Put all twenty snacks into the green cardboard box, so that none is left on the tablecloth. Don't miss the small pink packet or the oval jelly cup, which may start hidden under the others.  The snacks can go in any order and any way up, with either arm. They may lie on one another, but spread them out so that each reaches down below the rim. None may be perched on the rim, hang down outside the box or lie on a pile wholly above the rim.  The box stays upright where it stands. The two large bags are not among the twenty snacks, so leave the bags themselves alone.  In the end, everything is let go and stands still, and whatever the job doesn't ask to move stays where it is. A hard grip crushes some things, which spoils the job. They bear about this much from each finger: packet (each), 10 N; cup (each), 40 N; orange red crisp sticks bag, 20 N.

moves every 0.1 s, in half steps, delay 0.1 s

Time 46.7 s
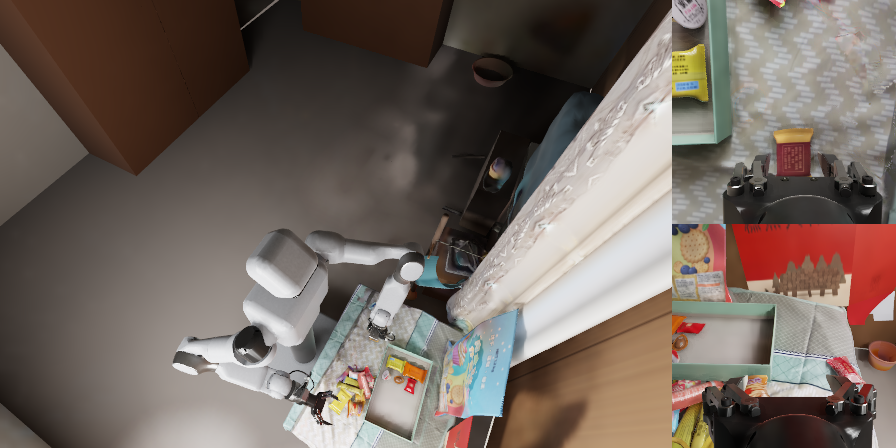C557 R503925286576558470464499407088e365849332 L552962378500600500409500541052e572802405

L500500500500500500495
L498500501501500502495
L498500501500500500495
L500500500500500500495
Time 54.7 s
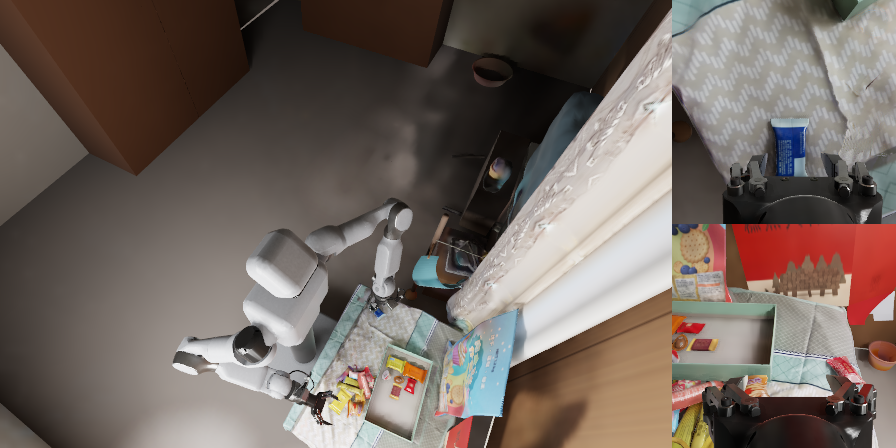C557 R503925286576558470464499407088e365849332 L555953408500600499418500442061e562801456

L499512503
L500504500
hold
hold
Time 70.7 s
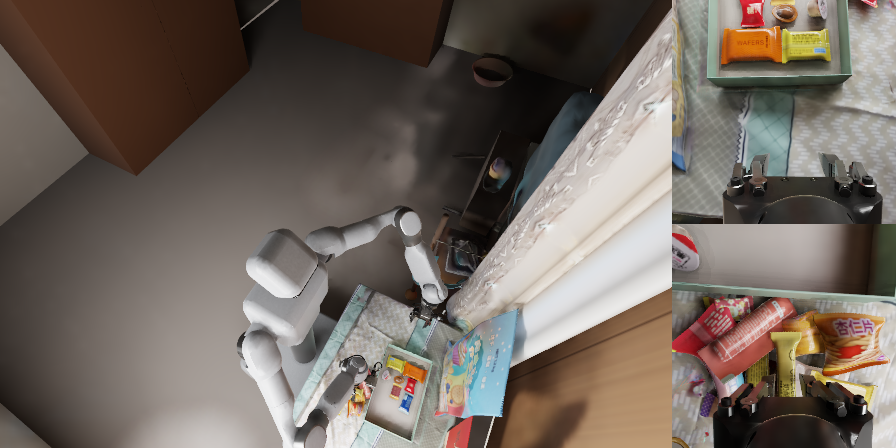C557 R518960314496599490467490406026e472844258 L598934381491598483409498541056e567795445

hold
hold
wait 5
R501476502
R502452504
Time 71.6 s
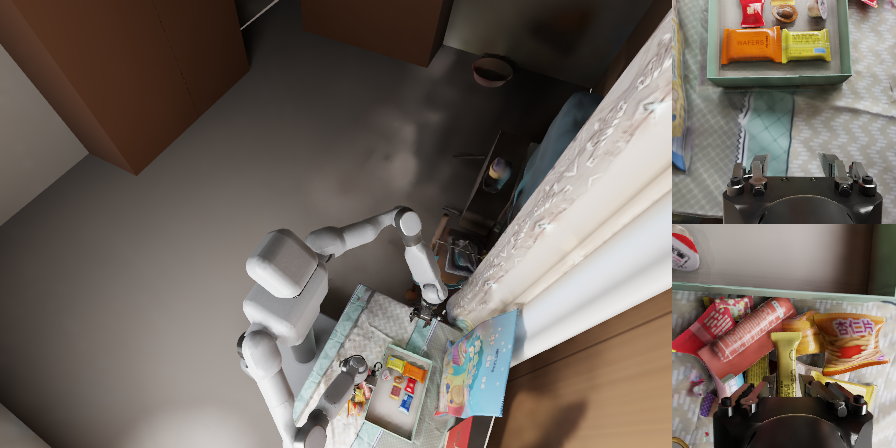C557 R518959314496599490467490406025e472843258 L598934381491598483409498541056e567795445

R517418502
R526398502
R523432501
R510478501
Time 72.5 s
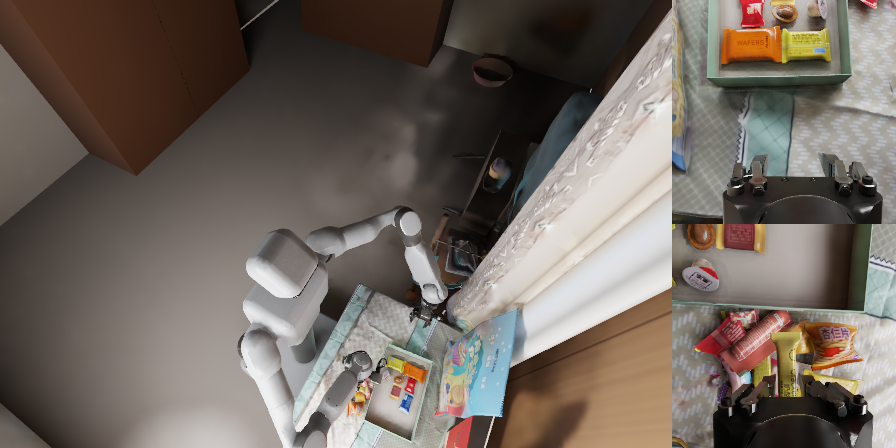C557 R522943315497599490467490406025e473837255 L598934381491598483409498541056e567795445

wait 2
R518488488
R538474477
R582474454
R606486440e548456506
R617496430e557456513
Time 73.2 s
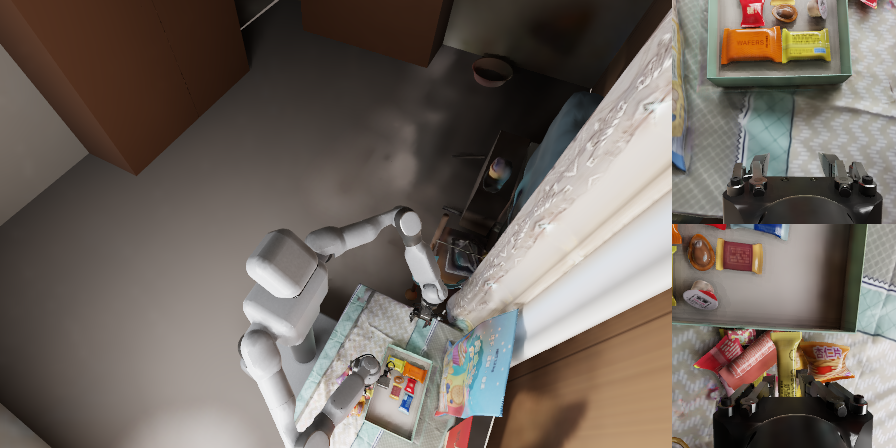C557 R531939310495600491468490406025e476834255 L598934381491598483409498541056e567795445

R618498423
R607526429
R602548436
R560570456
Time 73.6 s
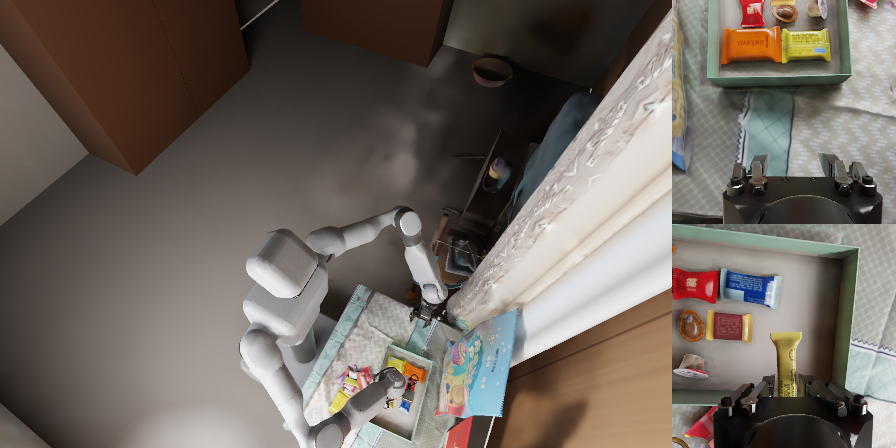C557 R553942297496600491469491405025e486830260 L598934381491598483409498541056e567795445

R525580475e532520538
R501568490e524510528
R503544489
R505526493
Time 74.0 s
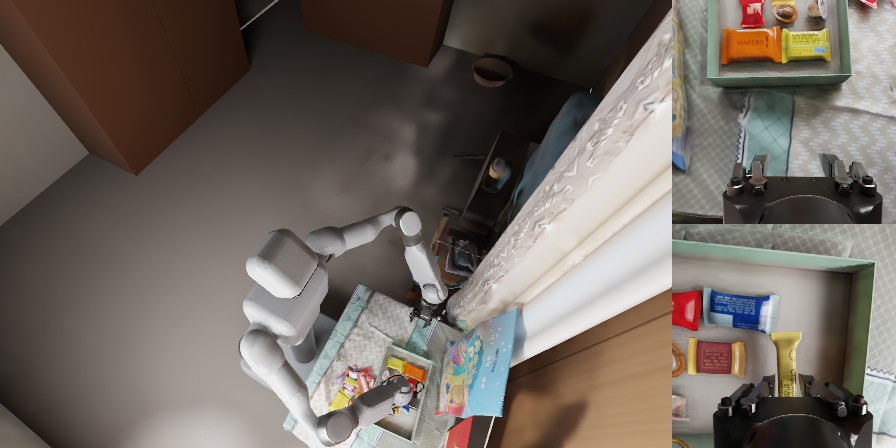C557 R559956293496600491468490406025e492833267 L598934381491598483409498541056e567795445

R501520497
R502510499500500500512e515486508
R502506499500500500512e519478506
R506498494497500499509
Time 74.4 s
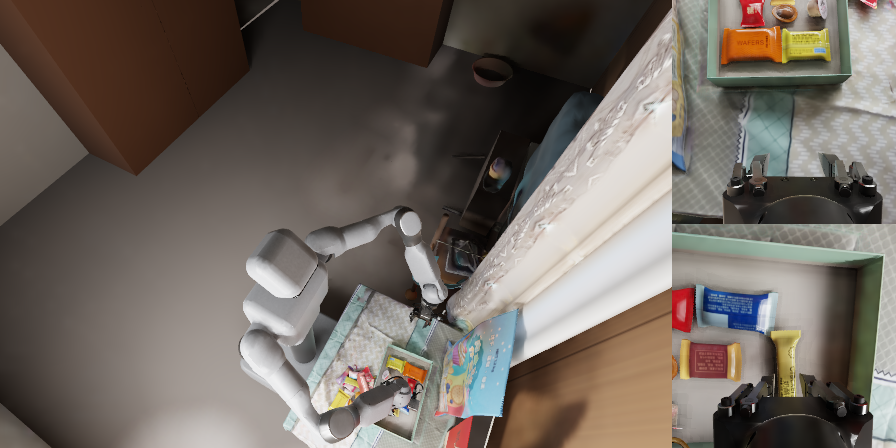C557 R558960293496600491467490406031e494834269 L598934381491598483409498541056e567795445

R504498495
R504498500
R504498500
R504498500
hold
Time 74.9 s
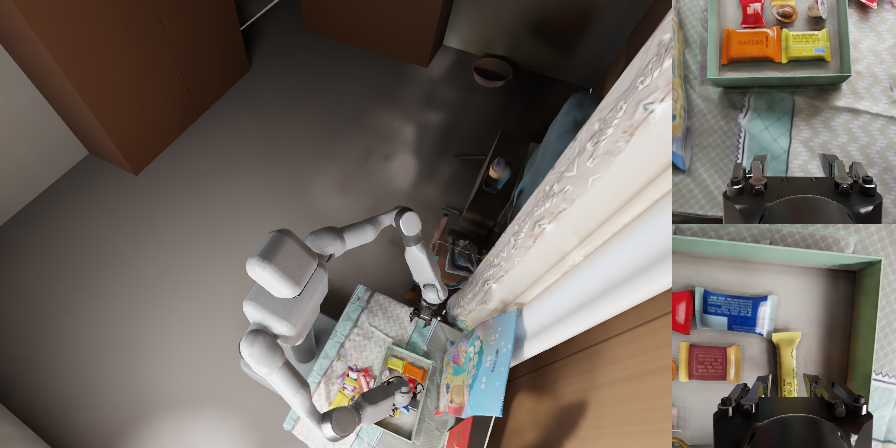C557 R559960293496599490467489406036e495832269 L598934381491598483409498541056e567795445

hold
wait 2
R500484500
R500468500
R496434500502498499500
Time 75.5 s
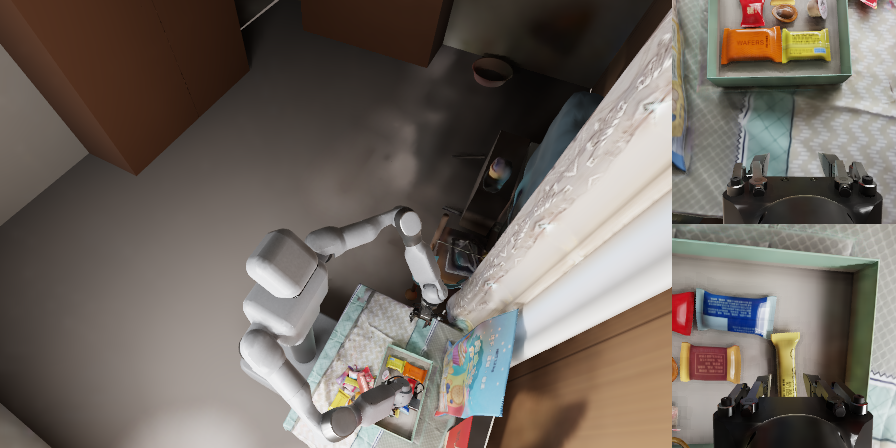C557 R559958293496599490467489406036e495830268 L598934381491598483409498541056e567795445

R490408503
R450414504506492494540
R408432511511486494540
R370468511510484497539e410452426
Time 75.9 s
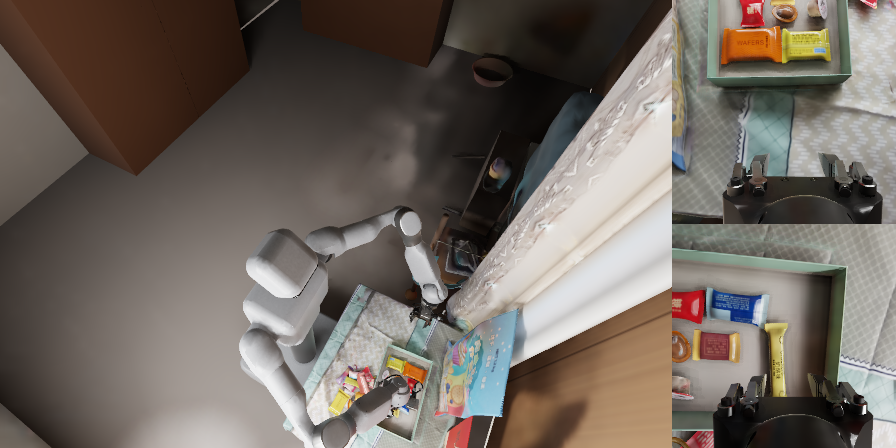C557 R552942291498600492469492405057e488821258 L598934381491598483409498541056e567795445

R369490518510484497520e414464442
R375512517507484501508
R396522513507484501500
R432530514507484501500
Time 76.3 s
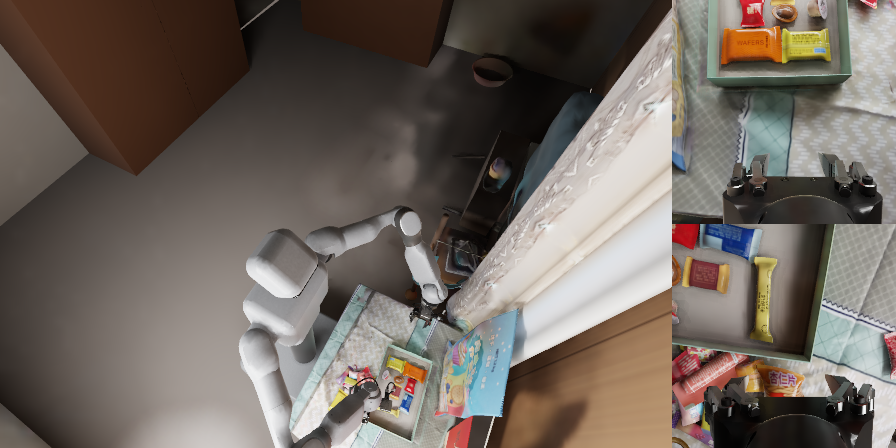C557 R529940292501600497479497402086e472815246 L598934381491598483409498541056e567795445

R458536507504486503500
R482528505504490503500e518490504
R489522501504494503500e526482506
R500508496
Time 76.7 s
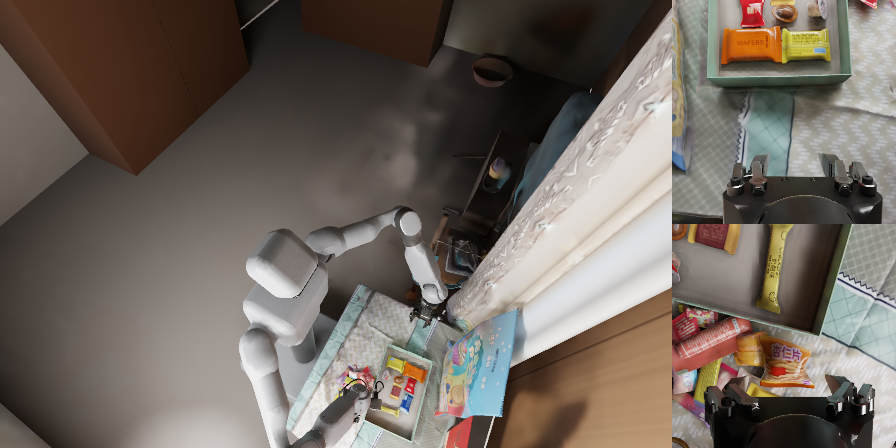C557 R521947294500600501487501401086e469816245 L598934381491598483409498541056e567795445

R500502496
hold
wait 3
R496506502496492500495
R491510505494486501495
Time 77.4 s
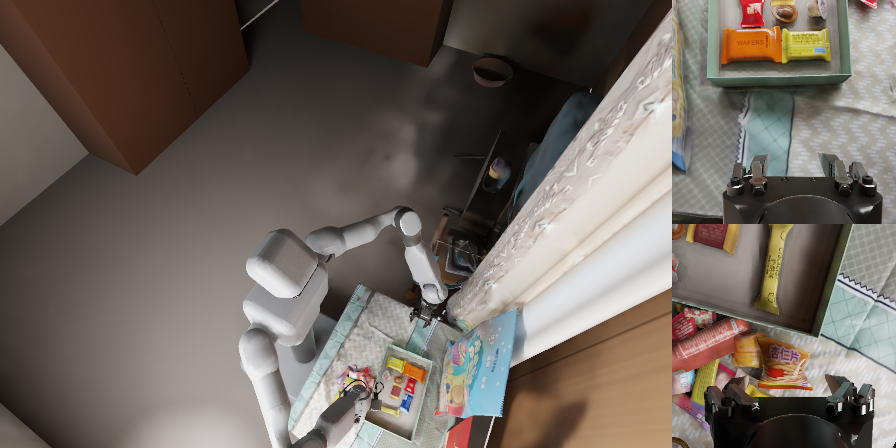C557 R521947293500600500489500401085e471814246 L598934381491598483409498541056e567795445

R487510509494484501500
R489512506496490502500e532484512
R494516506e534480513
R501514497
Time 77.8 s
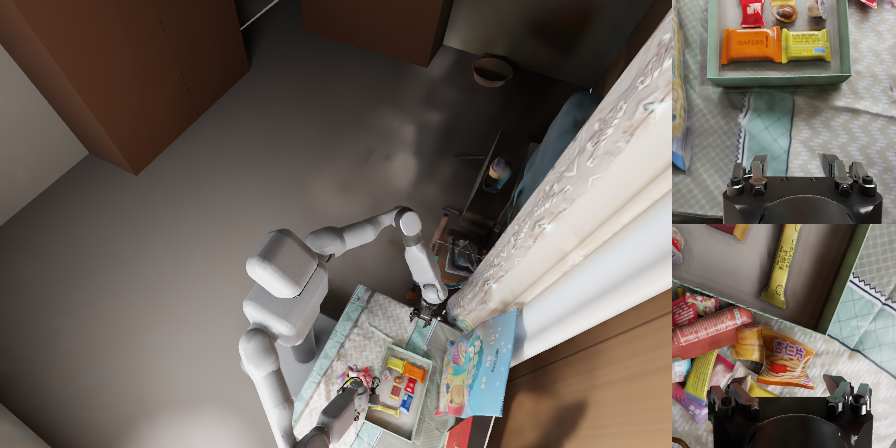C557 R520950294499600497497497400081e475814247 L598934381491598483409498541056e567795445

R498514496
R498516501
R498516501e522494511
R497516499e525490512
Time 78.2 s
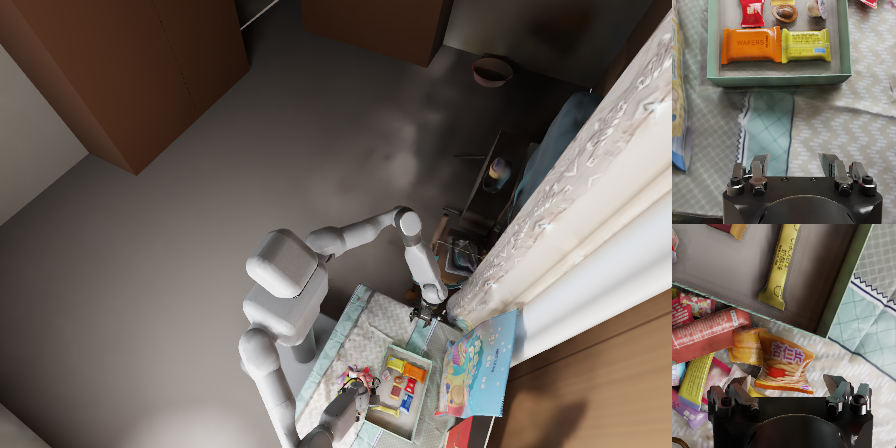C557 R520952294499600497497497400081e478813249 L598934381491598483409498541056e567795445

R500514496
R499516498
R498514501
R498510501e516494509
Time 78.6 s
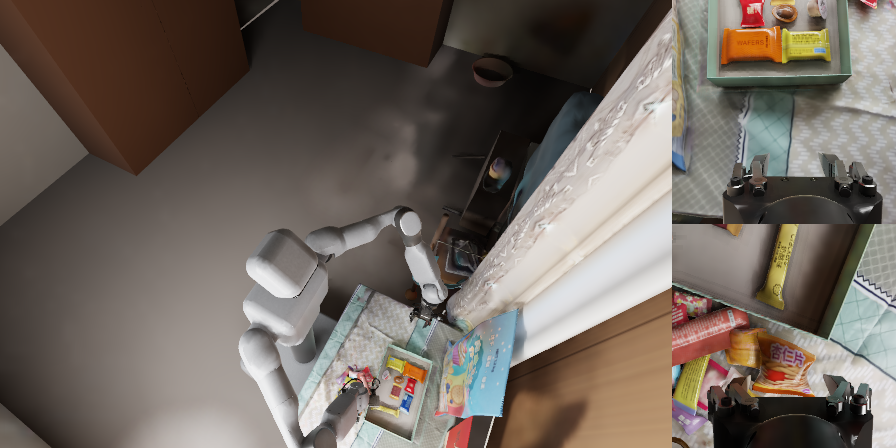C557 R520955294499600497497497400081e481813250 L598934381491598483409498541056e567795445

R498508501e519490510
R500506500
R499506498
R500506500
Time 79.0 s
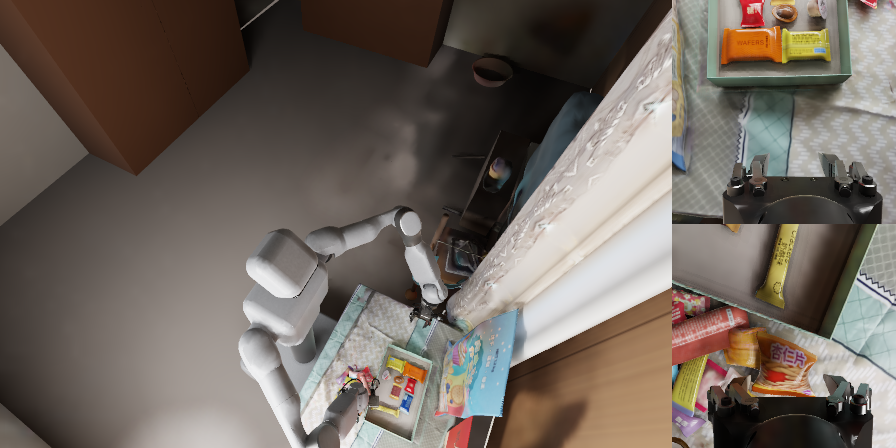C557 R520957293499600496498496400081e483812252 L598934381491598483409498541056e567795445

R497508504
R497508504e514494509
R498506501e516490509
R501502497
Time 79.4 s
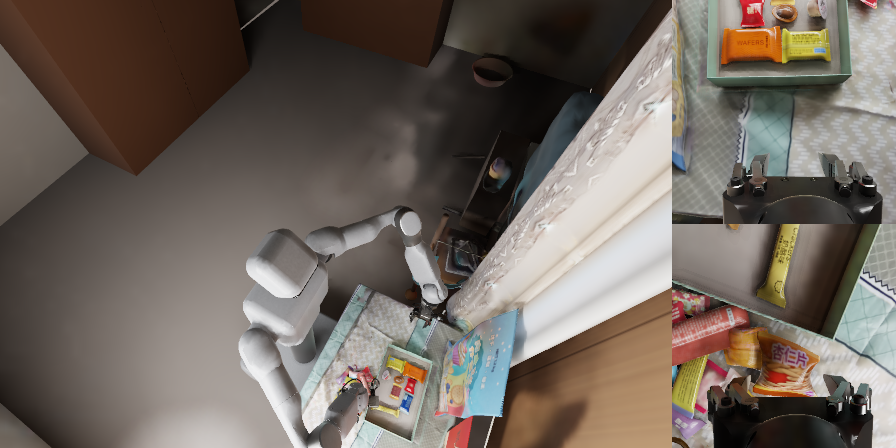C557 R519958294499600497497497400081e485812253 L598934381491598483409498541056e567795445

R500502500
R499504503
R498504501
R498504501
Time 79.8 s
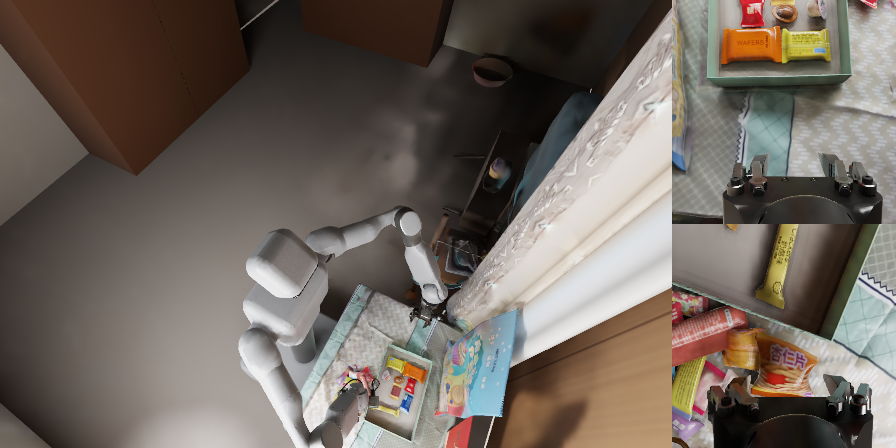C557 R520958293499600496497496400081e486811253 L598934381491598483409498541056e567795445

R498506501e511494508
R499506503e514494509
R502502499
R502502499
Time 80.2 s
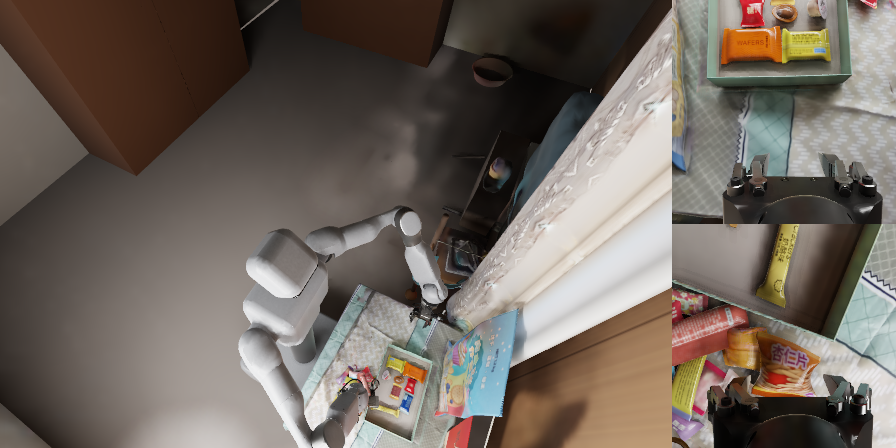C557 R519959294499600497498497400081e487811254 L598934381491598483409498541056e567795445

R500504500
R498504501
R498506501
R498506501
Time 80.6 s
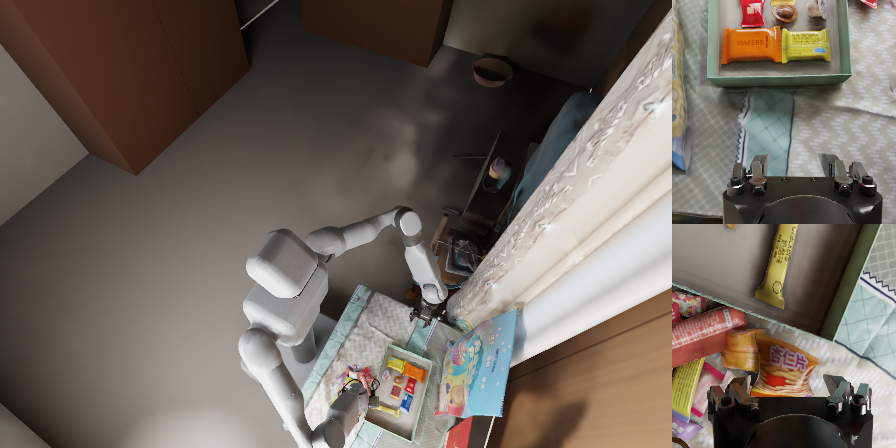C557 R520960293499600497497496400081e487811254 L598934381491598483409498541056e567795445

R498504501
R498504501
R498506501e510496506
R498504501e510496506
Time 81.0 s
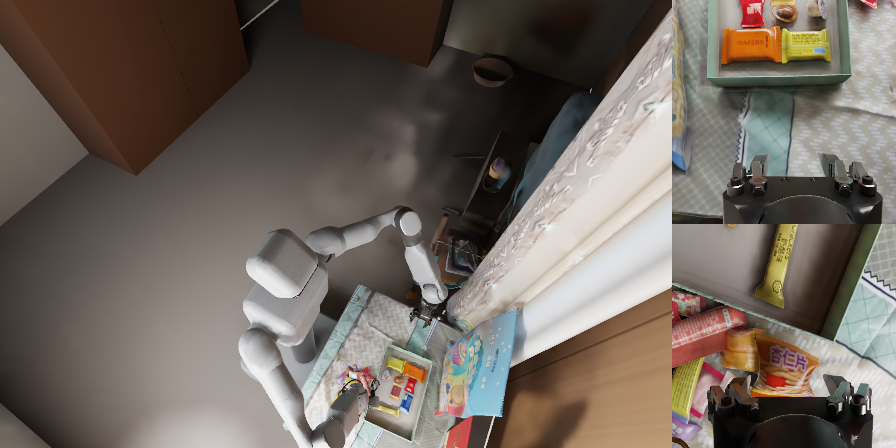C557 R519960294499600497497497400081e488812255 L598934381491598483409498541056e567795445

hold
hold
hold
R502496499499502498495
R502496499499502498495
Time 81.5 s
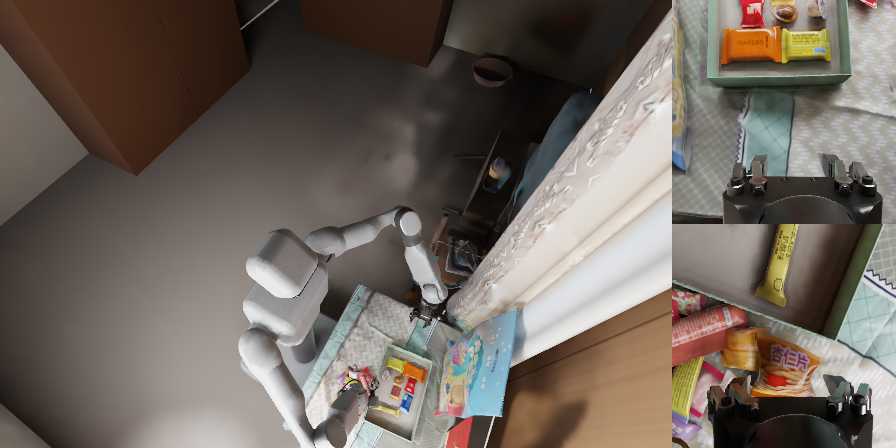C557 R520961294500600496497496400081e489811255 L598934381491598483409498541056e567795445

R498496501500500500495
R500498500500500500495
R500500500500500500495
R498500501500500500495
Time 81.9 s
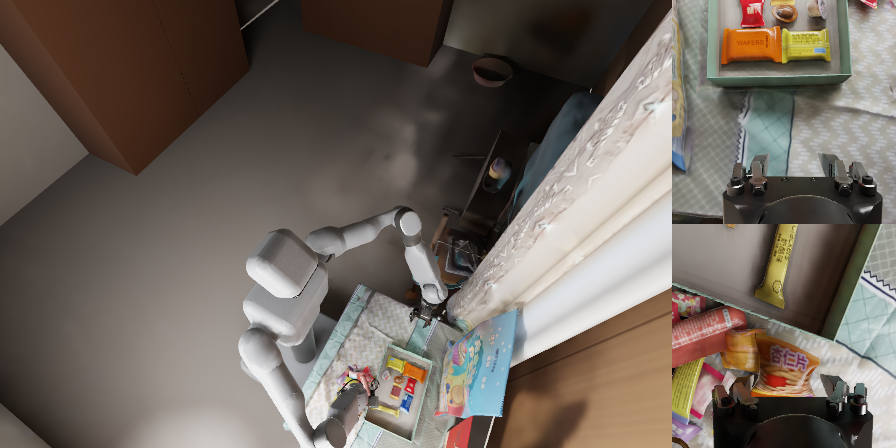C557 R520960294500600496497496400074e489811255 L598934381491598483409498541056e567795445

R498500501500500500495
R500500500500500500495
R500500500500500500495
R500500500500500500495
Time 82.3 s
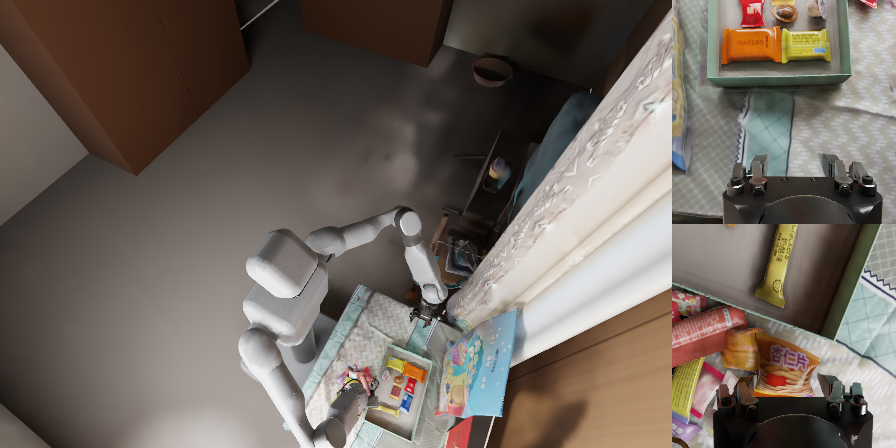C557 R520960294500600496497496400068e488811255 L598934381491598483409498541056e567795445

R500500500500500500495
R500500500500500500495
R500500500500500500495
R500500500500500500495
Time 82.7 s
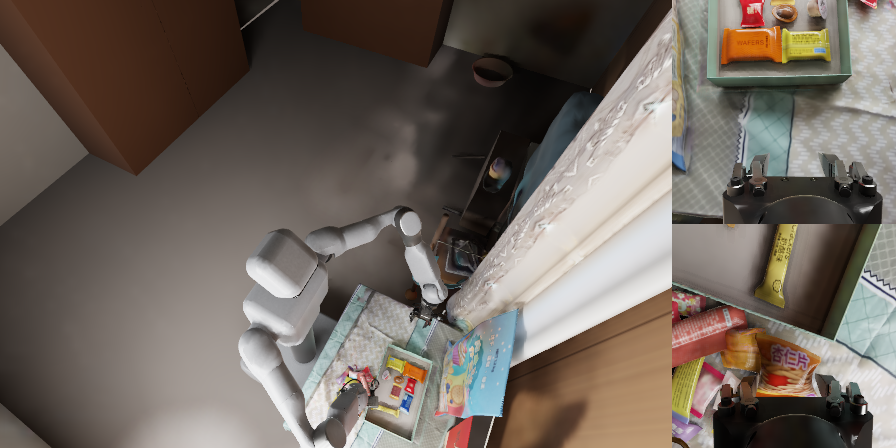C557 R520960294500600496497496400063e488811255 L598934381491598483409498541056e567795445

R500500500500500500495
R500500500500500500495
R495480503500500500508
R489458506
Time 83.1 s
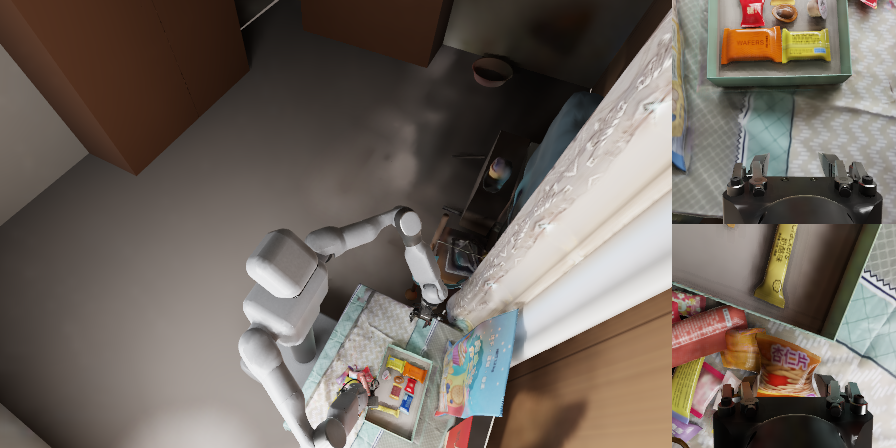C557 R519960293500600496497496400061e488810255 L598934381491598483409498541056e567795445

R491432512502496499500
R491416516504492498500
R507428517507480492500
R519446519510468485500e472456481
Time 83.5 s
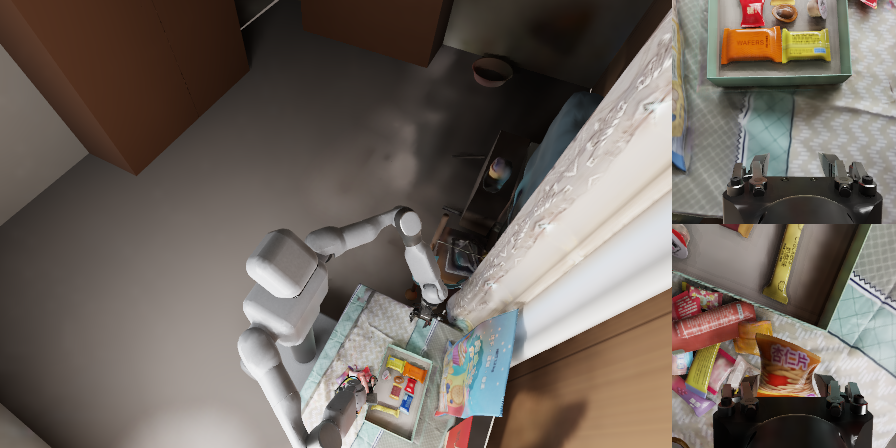C557 R518946295502600498502498400061e484801251 L598934381491598483409498541056e567795445

R509472509504480491500
R499490503
hold
hold
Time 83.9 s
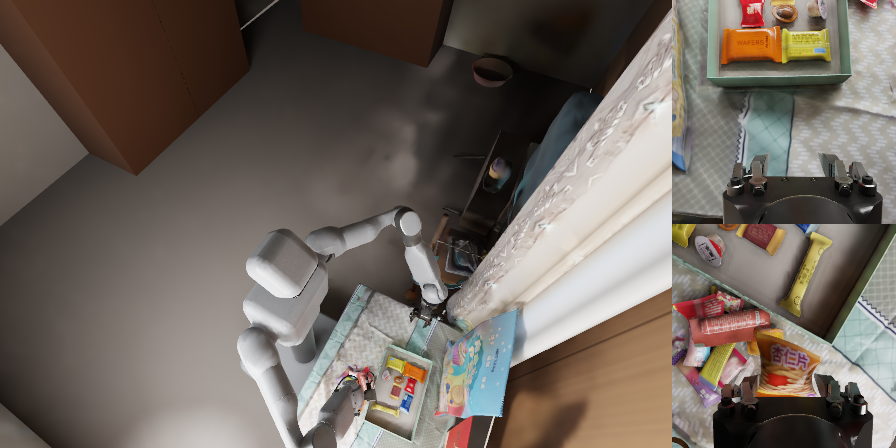C557 R520941297507600501513500401061e481796249 L598934381491598483409498541056e567795445

hold
R514494504506478490500
R527488508509458479500
R544488506506454477500
R560492515502452478500
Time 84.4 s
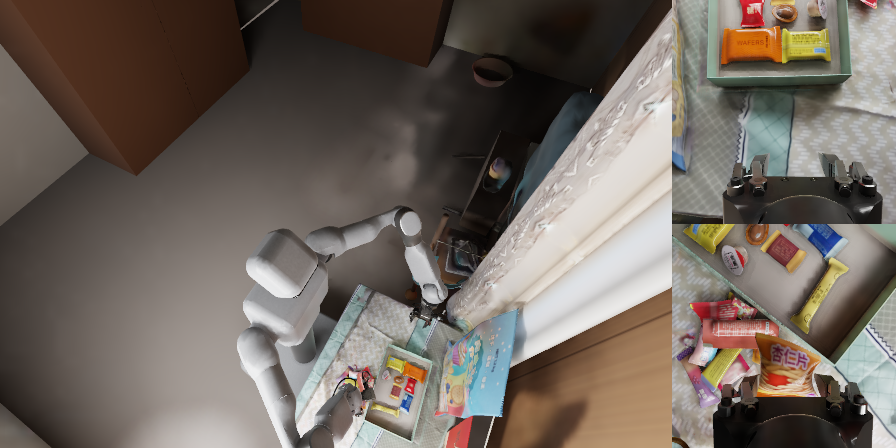C557 R525940298516598507533502406061e480794249 L598934381491598483409498541056e567795445

R578496515497452481500
R585498514493454483500
R589500513490454485500
R588504512487454489500e553502540
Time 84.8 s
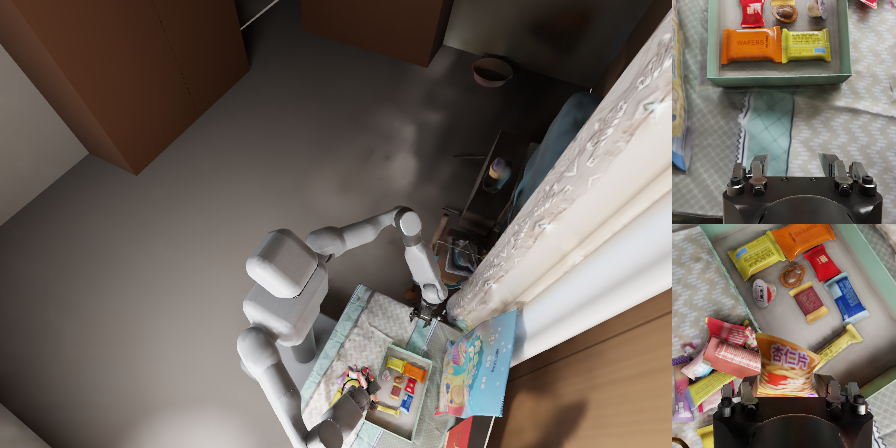C557 R540939303525596513564494423061e487793254 L598934381491598483409498541056e567795445

R585518511483454493500e557514547
R580532509482456496500
R557546508484462500500
R539558497486468499500
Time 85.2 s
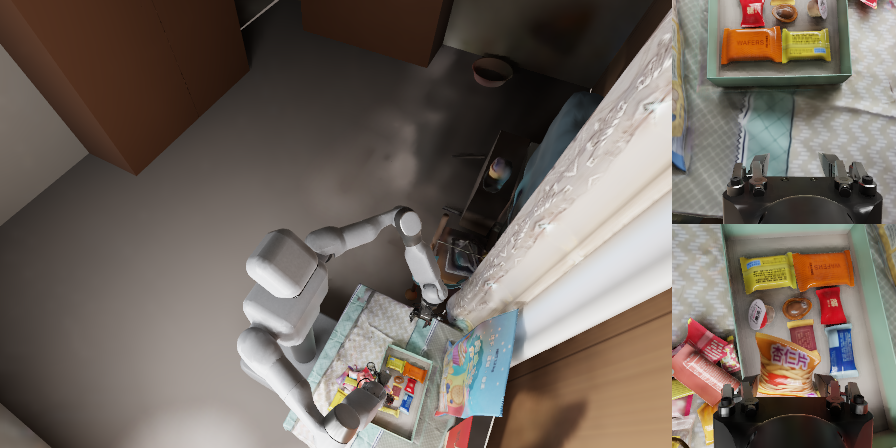C557 R555943306525596512585484450061e499796263 L598934381491598483409498541056e567795445

R518556495491484500500e507558510
R506546494e487560489
R503532496
R502522499
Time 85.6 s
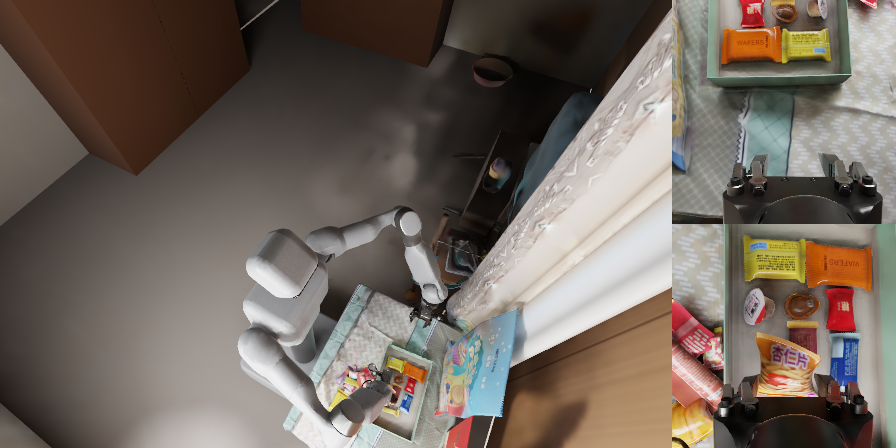C557 R558953306523597509590482460061e502805267 L598934381491598483409498541056e567795445

R504512498500500500514
R503506501500500500513e488516491
R502502499499500498509e487514489
hold
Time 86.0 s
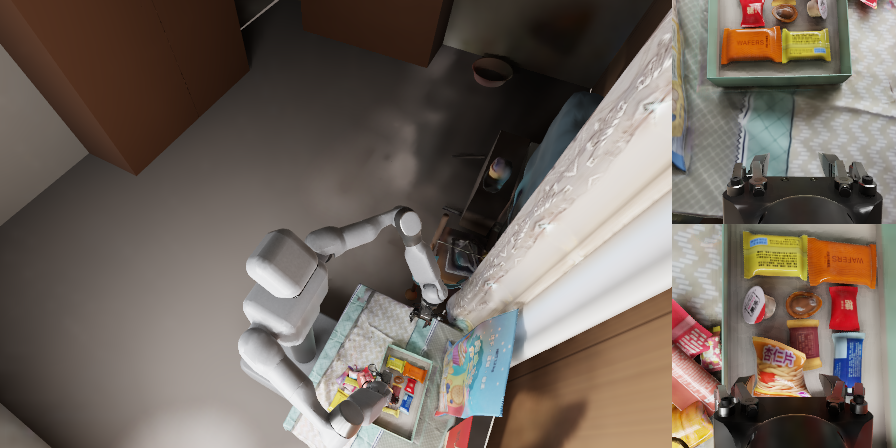C557 R559955306524597509590482460073e502808267 L598934381491598483409498541056e567795445

hold
hold
hold
R500486500
R500470500
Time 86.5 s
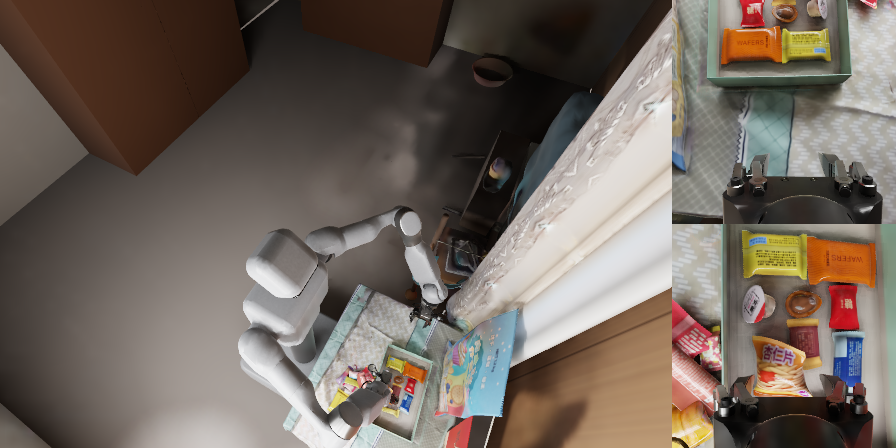C557 R558955306524597509590482460074e501807266 L598934381491598483409498541056e567795445

R493440499500496500500
R479422500499494503500
R438432499493490504491e470438469
R398450500489486506491e465446469
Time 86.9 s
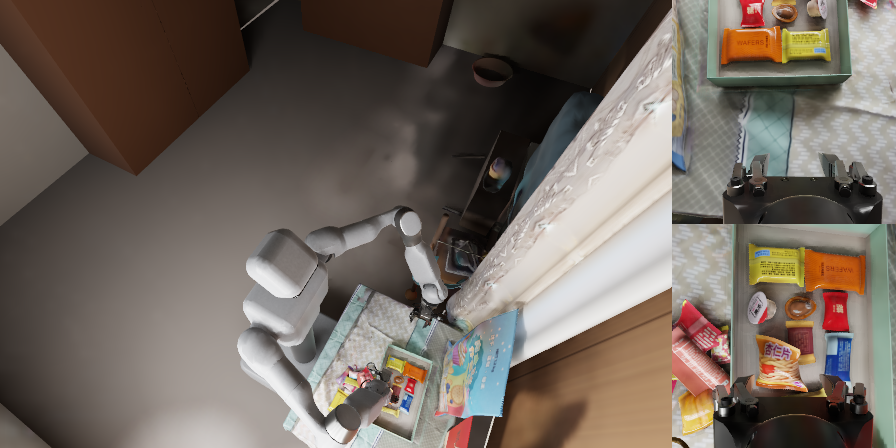C557 R555944305523597508591481463073e498799263 L598934381491598483409498541056e567795445

R371484508491484512493
R374504507491484512500
R402534503488484516500
R432552500486484517500e545516542
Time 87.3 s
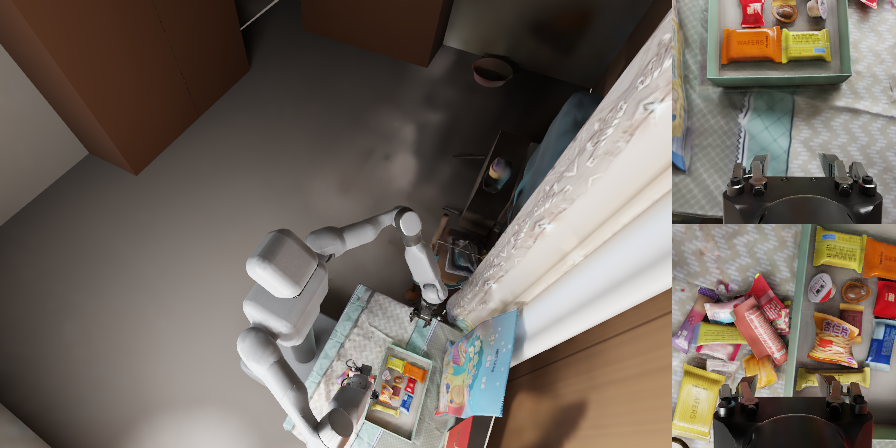C557 R532941305515599502596486474065e495793260 L598934381491598483409498541056e567795445

R470548500491490509500e541522537
R492540493
R502528492
R503520496
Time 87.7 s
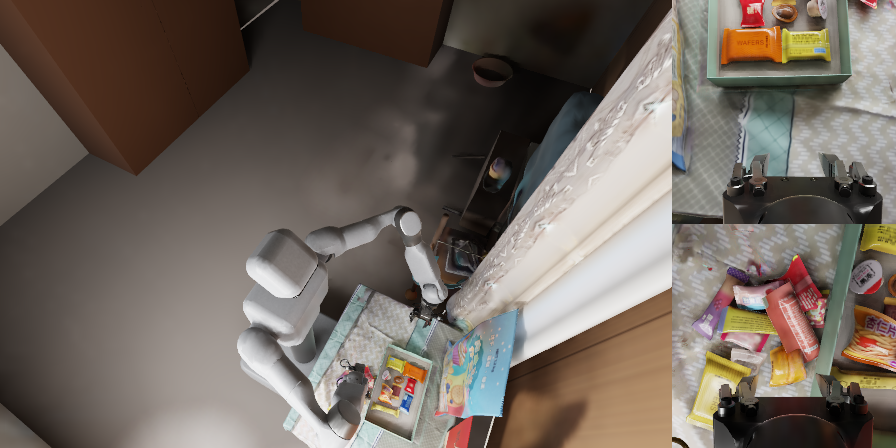C557 R526950305509600498598491480065e500797265 L598934381491598483409498541056e567795445

R504510498
R502504499
hold
hold
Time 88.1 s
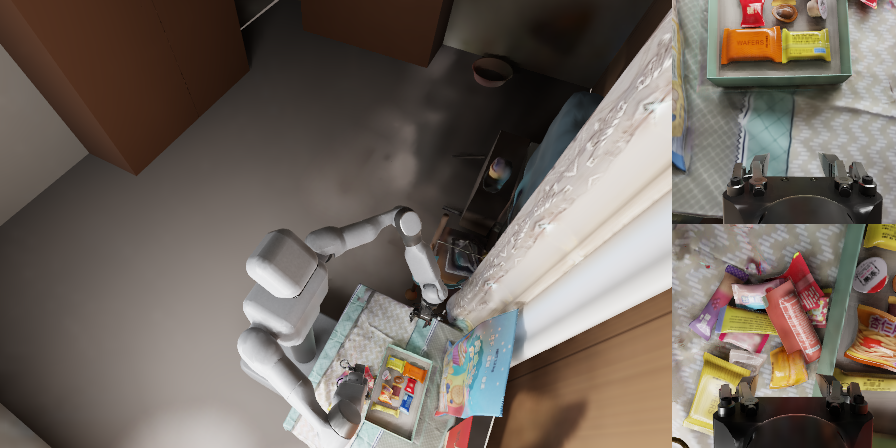C557 R526952305509600498598491480065e501799265 L598934381491598483409498541056e567795445

R502504495499500498495
R502510492499500498495
R500510491
R501510493
R503514496
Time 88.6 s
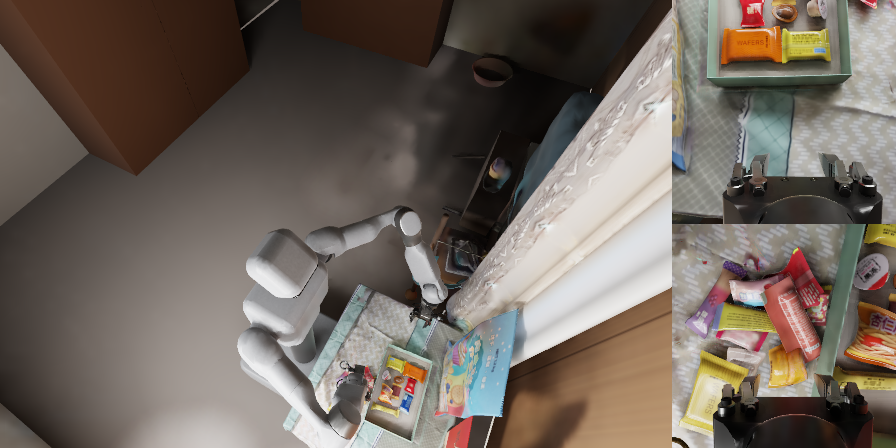C557 R526953304510599497598490481061e501800265 L598934381491598483409498541056e567795445

R501516497
R502514499
R502514499
R504516498
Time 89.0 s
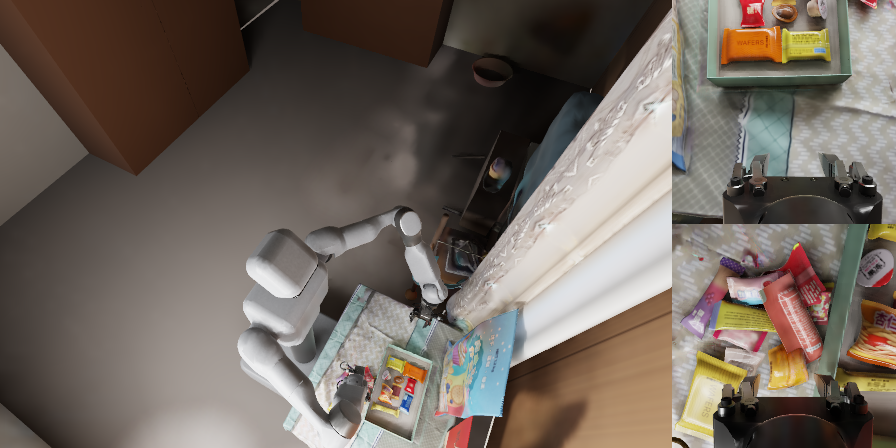C557 R527956304510599497598490480061e501802266 L598934381491598483409498541056e567795445

R504516498
R502514499
R502512499
R502508499
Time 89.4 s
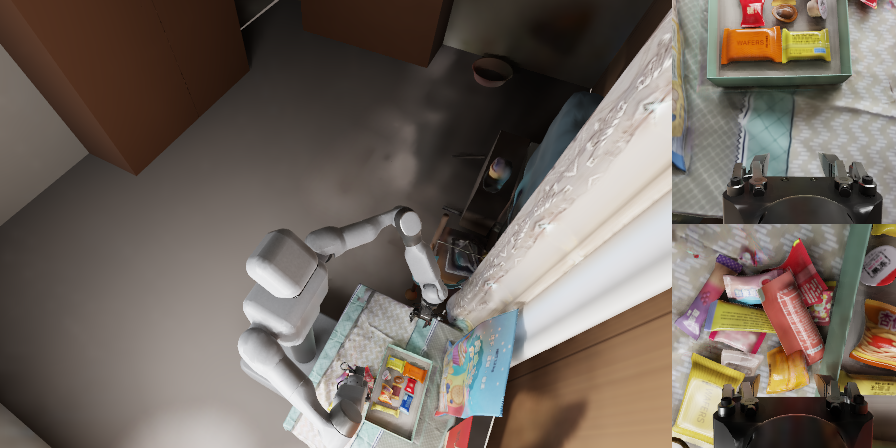C557 R527959304510599497598490480061e502805266 L598934381491598483409498541056e567795445

R502506499
R500506500
R500506500
R502506499
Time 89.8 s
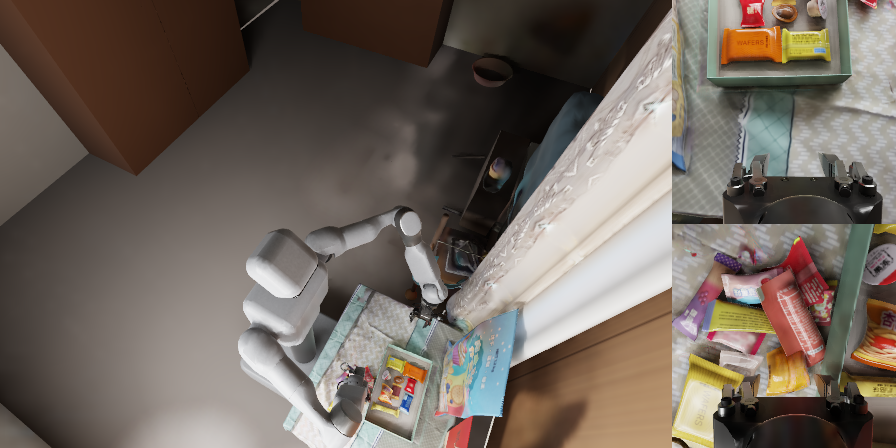C557 R527960304510599497597490480061e502806267 L598934381491598483409498541056e567795445

R502506499
R500506500
R500506500
R502506499
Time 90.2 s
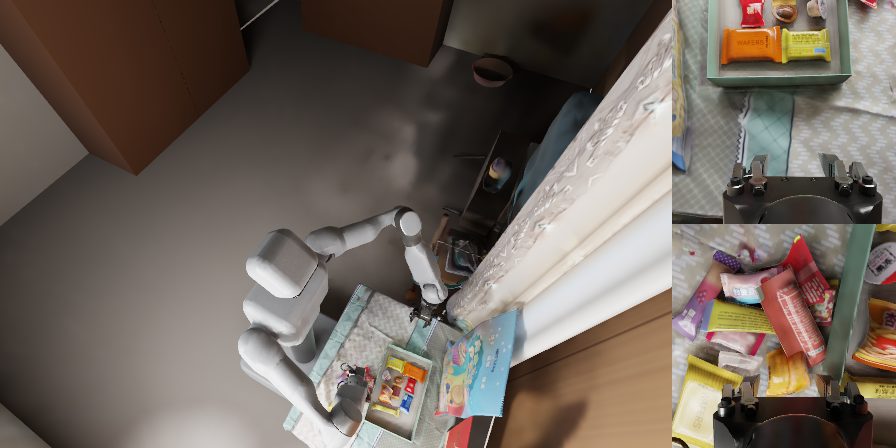C557 R527962304510599497598490480061e502807267 L598934381491598483409498541056e567795445

R502506499
R500506500
R500506500
R502506499
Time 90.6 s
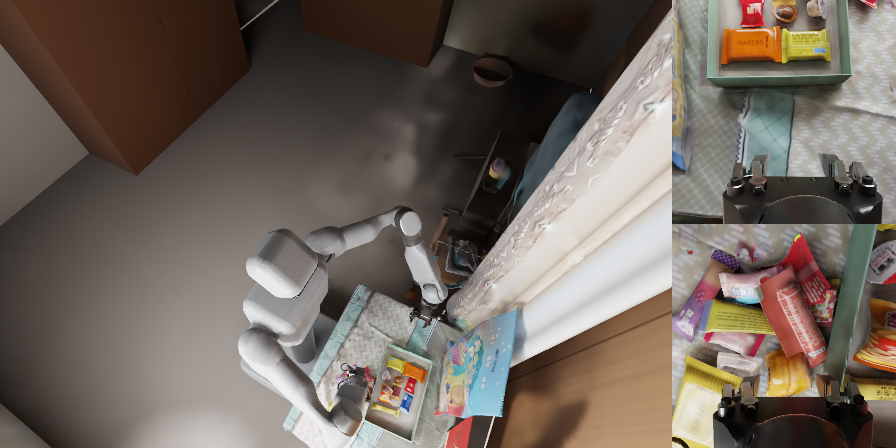C557 R527963304510599497597490480061e502808267 L598934381491598483409498541056e567795445

R502506499
R500506500
R500500500
hold
R500498500
R500496500
hold
R499496498500500500495
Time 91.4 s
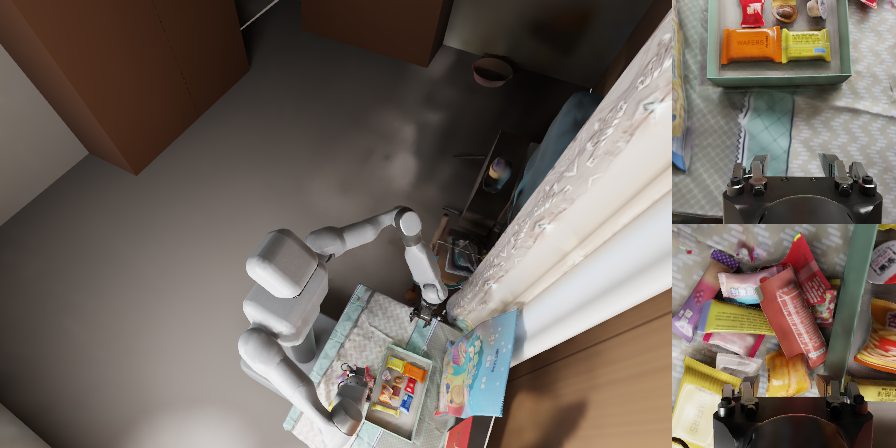C557 R528963304510599497598490480061e502808268 L598934381491598483409498541056e567795445

R499496498500500500495
R499498498500500500495
R499498498500500500495
R499498498500500500495
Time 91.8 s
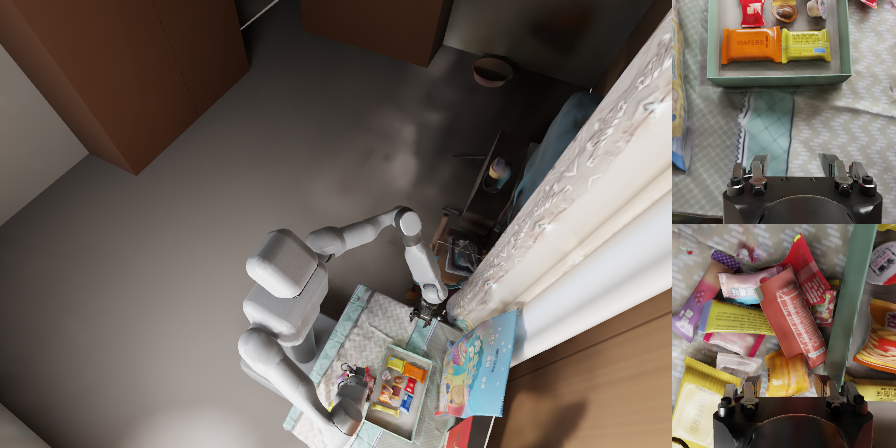C557 R528963304510599498598490480055e502808268 L598934381491598483409498541056e567795445

R500498500500500500495
R500500500500500500495
hold
hold
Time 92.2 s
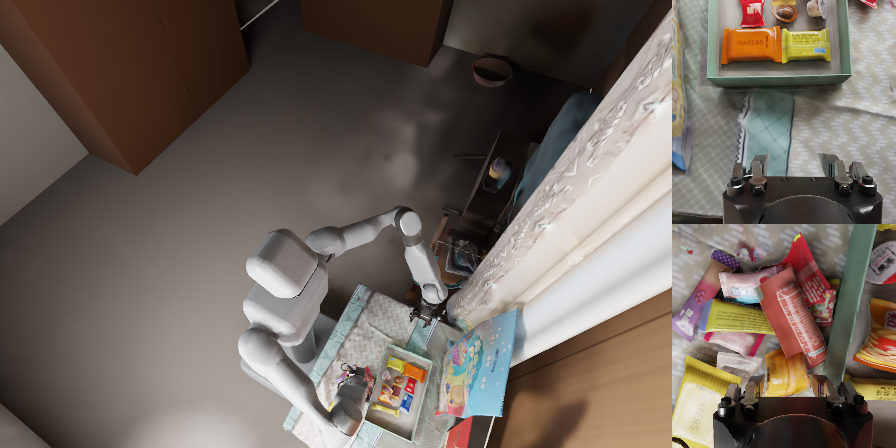C557 R528963304510599497598490480050e502807267 L598934381491598483409498541056e567795445

hold
R496498497
R494496494
R493496492
R493498490
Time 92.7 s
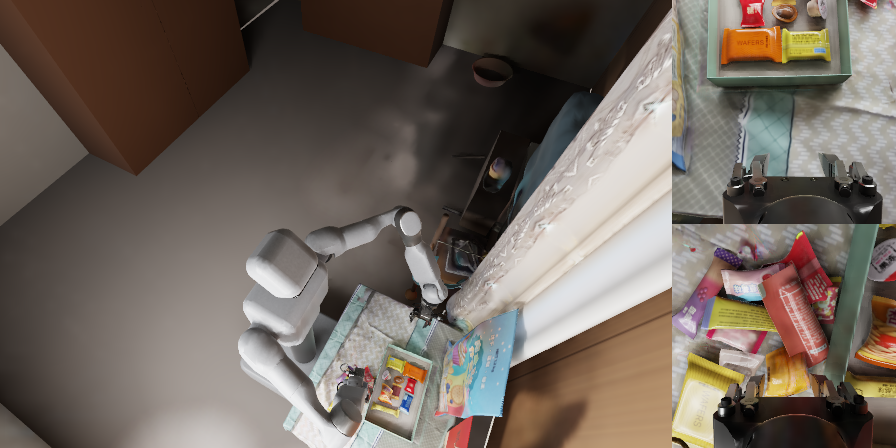C557 R527962303510599497598490480049e502807267 L598934381491598483409498541056e567795445

R489478497
R488458502
R488428507
R484408509
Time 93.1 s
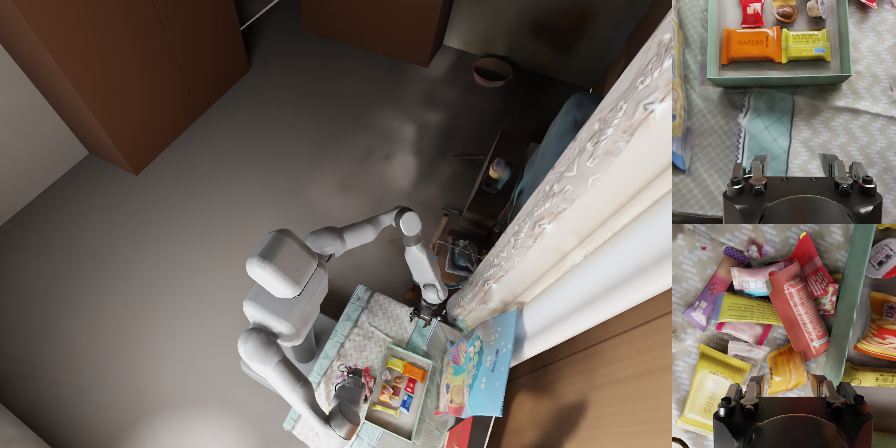C557 R524956302510599497598490481048e500802264 L598934381491598483409498541056e567795445

R517412493502504495500
R546426480500508491500
R538458482498506492500
R512486498e505482509
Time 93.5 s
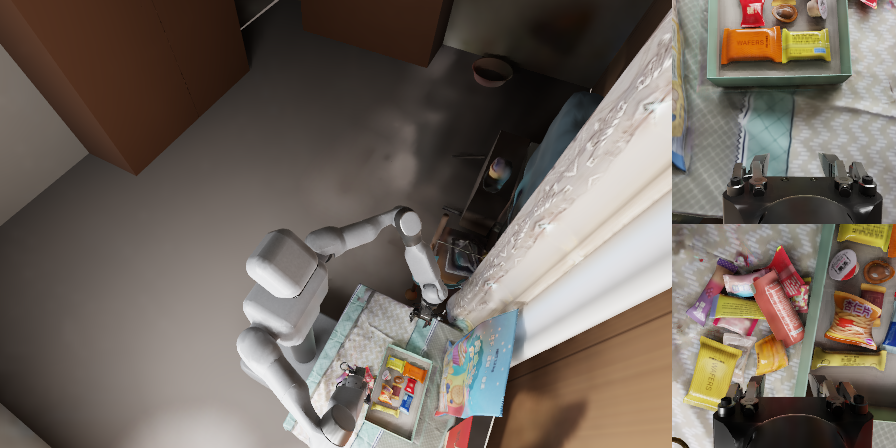C557 R529941299514599496596486477048e496789261 L598934381491598483409498541056e567795445

R495500503e509492509
hold
hold
hold
